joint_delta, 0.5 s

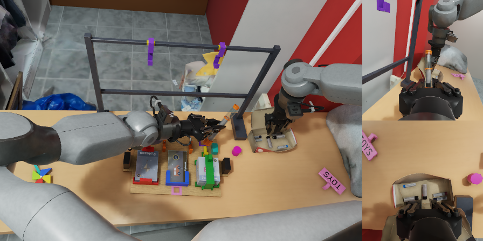R joints 52 43 -110 97 -12 35 -60, 454 -307 55, -1 -18 -98, 9 98 -18, 24. L joints 153 45 -88 -101 -84 -13 19, 440 -74 163, 17 -95 -26, -95 -23 21, 21. Camera 15 232 873, 53 -20 -83, -16 -98 14

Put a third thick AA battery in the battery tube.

R472507487488471486536501 L500500500500500500500487
